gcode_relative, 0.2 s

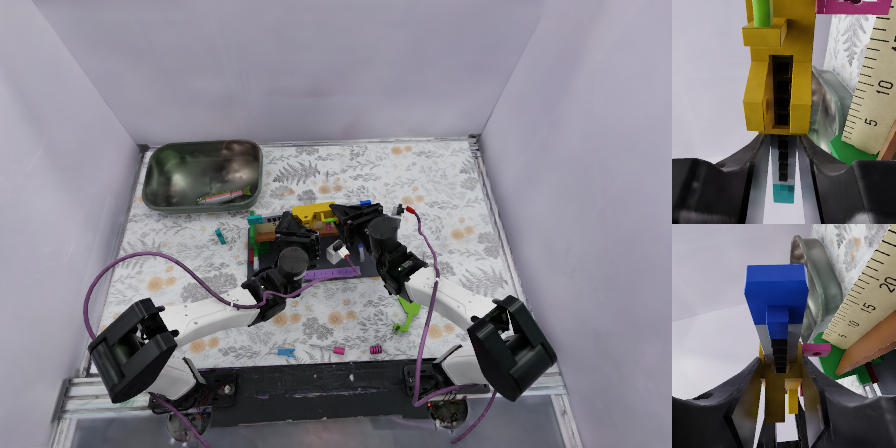R 371 -54 203, 88 39 -26, -27 -4 -96, 33. L 354 61 203, 97 -17 -18, -19 -3 -98, 22. Camera -81 -27 966, 48 -3 -88, -4 -100 1

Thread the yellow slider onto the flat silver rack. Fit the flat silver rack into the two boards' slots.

T1 G91 G1 X-0.4 Y1.3 Z-0.4 A0.0 B0.0 C0.0 S0.0
T2 G91 G1 X-0.6 Y-2.0 Z0.2 A0.0 B0.0 C0.0 S0.0
